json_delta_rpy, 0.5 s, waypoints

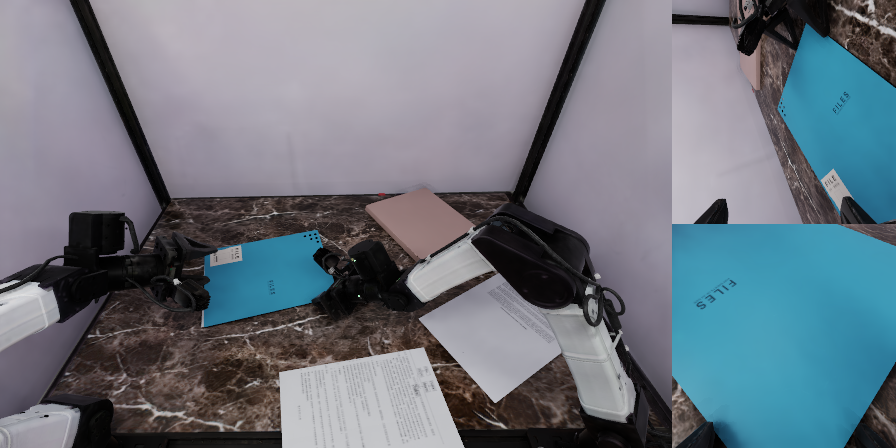R 344 38 13, 46 68 -57, 83 -56 0, 84. L 273 263 180, 57 -67 -48, -32 36 -88, 65. Camera -185 2 657, 77 1 -64, 0 -100 -2

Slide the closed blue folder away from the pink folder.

{"right": {"position": {"x": 14.4, "y": 26.6, "z": -2.9}, "rotation": {"roll": -0.5, "pitch": 0.3, "yaw": 0.1}, "grip": 0.88}, "left": {"position": {"x": 0.0, "y": 0.0, "z": 0.1}}}
